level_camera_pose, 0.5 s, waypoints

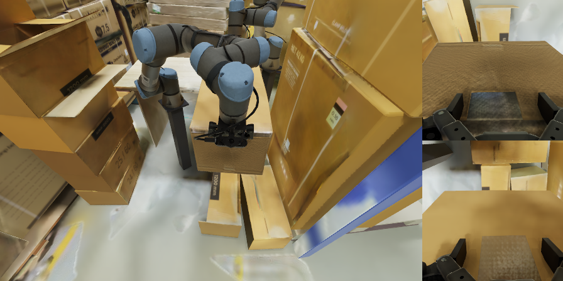R 114 484 1015, -3 95 -30, 99 0 -10, 88. L 59 483 458, 3 95 30, -99 -1 10, 88. Camera 745, -1 72 69, 100 2 0
R528621504497595470599500490088 L515621365503595530401499510088

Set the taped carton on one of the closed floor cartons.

R527654490497595469599500490088 L514654352503595531401499510088
